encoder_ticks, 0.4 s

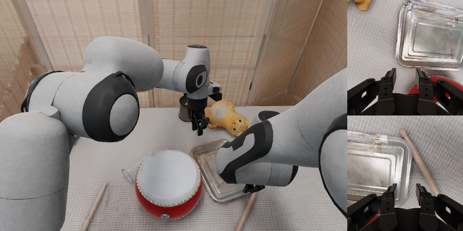R joints -8 -13 10 -171 10 160 15, 324 -247 103, 3 2 -100, -92 -40 -4, 34. L joints -17 37 -17 -90 2 116 -12, 551 -112 142, -21 -4 -98, -89 -40 21, 34. Camera -86 -2 834, 72 -2 -69, -3 -100 -1
1962,1902,2159,102,2159,3868,2214,34,1851,2472,1858,1029,2076,3373,1917,34

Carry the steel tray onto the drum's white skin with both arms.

1962,1894,2166,92,2179,3887,2256,34,1822,2574,1854,1184,2092,3327,1954,34
